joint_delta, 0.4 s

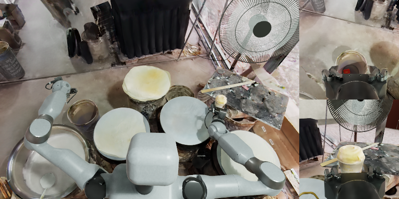R joints -136 -6 84 109 99 4 42, 600 -497 901, 88 -31 -36, -33 -94 1, 70. L joints 115 36 -61 -64 -150 36 -32, 641 606 895, 45 28 -85, 53 -85 0, 87. Camera -127 -36 2014, 55 3 -83, 4 -100 -1

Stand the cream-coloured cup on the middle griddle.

R497502495562479506523459 L500500500500500500500501
